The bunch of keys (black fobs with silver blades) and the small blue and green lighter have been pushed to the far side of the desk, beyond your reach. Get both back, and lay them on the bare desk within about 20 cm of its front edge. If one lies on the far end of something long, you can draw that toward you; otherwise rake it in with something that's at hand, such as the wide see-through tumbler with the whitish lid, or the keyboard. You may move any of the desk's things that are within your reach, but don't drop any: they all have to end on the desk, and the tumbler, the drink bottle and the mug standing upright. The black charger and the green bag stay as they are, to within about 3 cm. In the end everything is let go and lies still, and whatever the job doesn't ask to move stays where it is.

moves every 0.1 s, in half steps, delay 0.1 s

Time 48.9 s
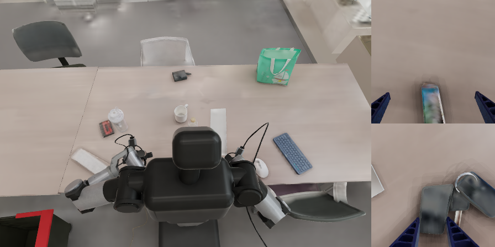C562 R580826350521590538588500452031e603751274 L433807352489591539596500528102e391737284

hold
hold
R500502500500500500516
R500502500500500500516
R502500500500500500514
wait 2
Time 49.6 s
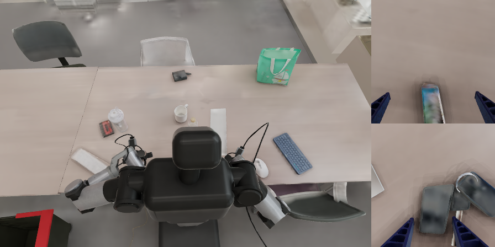C562 R580826350521590538588500452046e603751275 L433807352489591539596500528102e391737284

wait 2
R501476504
R503450507
R506428520502500498535
R506420528504500499535
R507426534504500501540
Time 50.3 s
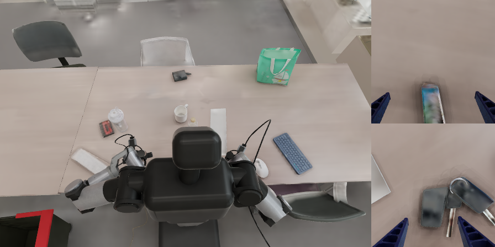C562 R581814352521590537588499452076e605751277 L433807352489591539596500528102e391737284

R509436533502500500527
R507462524502500498516
R501484513
hold
hold
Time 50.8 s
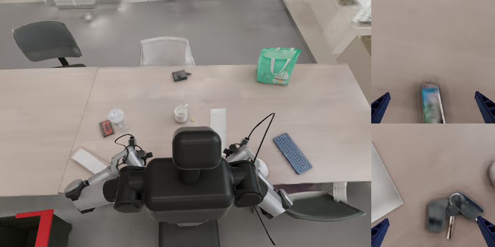C562 R582806356521590538587500451102e607752283 L433807352489591539596500528102e391737284

hold
hold
hold
hold
hold
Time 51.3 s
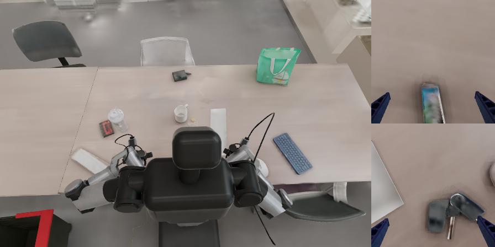C562 R582806356521590538588500452102e607752283 L433807352489591539596500528103e391737284

hold
hold
hold
hold
hold
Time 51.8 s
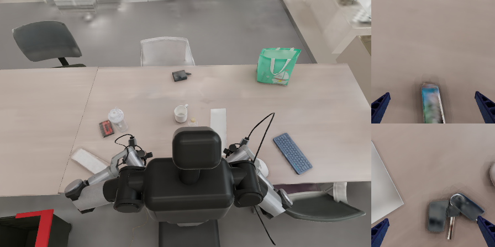C562 R582806356521590538588500452102e607752283 L433807352489591539596500528103e391737284

done
